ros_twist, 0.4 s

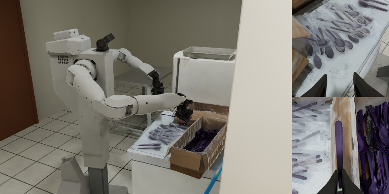R 679 -92 194, 25 48 -84, 91 -41 4, 6. L 453 255 196, 28 -66 -70, -92 -40 1, 36. Base. Head 6 55. Camera 686 -1646 917, -17 92 -34, 98 18 0

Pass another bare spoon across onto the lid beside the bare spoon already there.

right_twist: {linear: {x: -0.084, y: 0.064, z: 0.028}, angular: {x: 0.10, y: -0.06, z: 0.10}}
right_gripper: {position: 0.000}
left_twist: {linear: {x: 0.029, y: -0.068, z: 0.027}, angular: {x: 0.02, y: -0.01, z: -0.33}}
left_gripper: {position: 0.037}
cmd_vel: {linear: {x: 0.000, y: 0.000}, angular: {z: 0.000}}
head: {pan: 0.00, tilt: 0.00}
